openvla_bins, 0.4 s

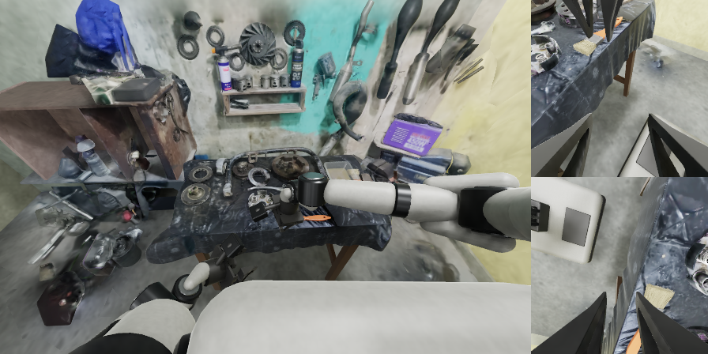R 51 153 639, -13 73 67, -30 -67 68, 30. L -50 235 574, 72 3 69, 54 59 -60, 59. Base. Camera 634, 0 -71 -70

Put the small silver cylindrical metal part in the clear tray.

128 128 128 128 128 128 85 128 128 128 128 128 128 169 143 133 128
